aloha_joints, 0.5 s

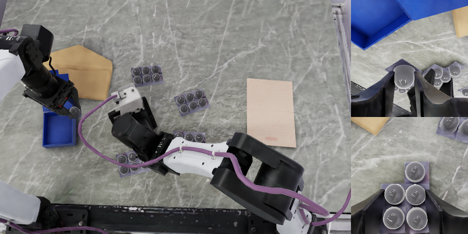R joints 64 121 65 19 30 19, 291 116 31, 76 41 -51, 48 -88 1, 50. L joints -1 99 73 -66 1 -64, 282 262 99, -3 -3 -100, 88 -47 -1, 23. Camera 15 -10 833, 33 0 -94, 3 -100 1
[-0.025, 1.720, 1.266, -1.158, 0.015, -1.113, 0.27, 1.116, 2.108, 1.136, 0.331, 0.519, 0.338, 0.58]

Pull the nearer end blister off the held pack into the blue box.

[0.125, 1.603, 1.122, -1.159, 0.034, -0.831, 0.21, 1.116, 2.108, 1.135, 0.331, 0.519, 0.338, 0.52]
